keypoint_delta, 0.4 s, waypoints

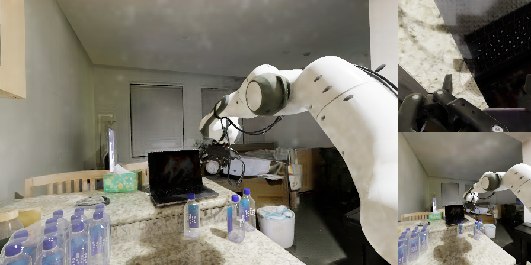R 51 195 1040, -31 87 38, -95 -32 -3, 89. Camera 439, 0 -1 100, 100 3 0

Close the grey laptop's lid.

R499480499450490527500406593
